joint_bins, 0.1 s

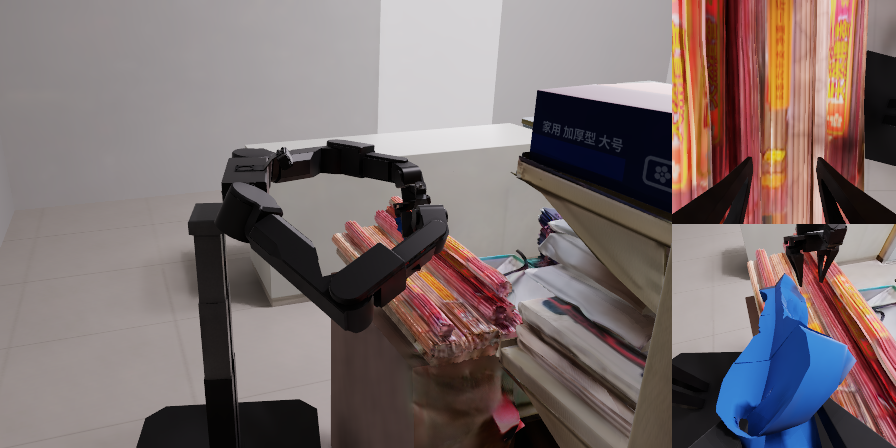R joints -64 47 49 -89 -100 52 67, 543 -143 -52, 0 85 -52, 100 0 -1, 30. L joints 85 -39 -85 84 86 -31 -71, 606 134 -155, 9 -33 -94, -97 -24 -1, 49. Torso joints 100. Base. Camera 204 -1620 516, 8 94 -34, 100 -9 0

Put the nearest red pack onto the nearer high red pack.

128 128 128 128 128 128 128 0 128 125 124 140 127 136 130 143 128 128 128 128
